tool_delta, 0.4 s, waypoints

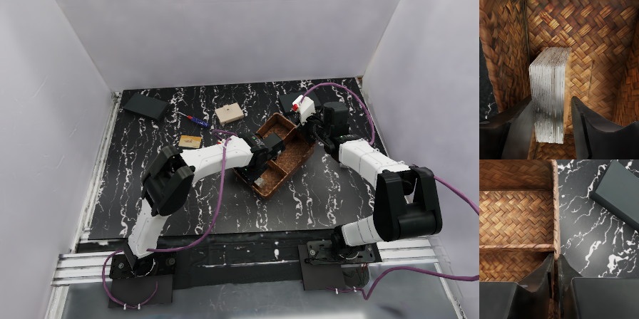R 201 723 559, -48 50 72, 69 -29 66, 5. L 40 811 426, -13 92 38, 71 -18 68, 36. Camera 868, -1 86 52, 100 1 0

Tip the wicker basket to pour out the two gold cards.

R500500499498500500495 L529504446500501500499
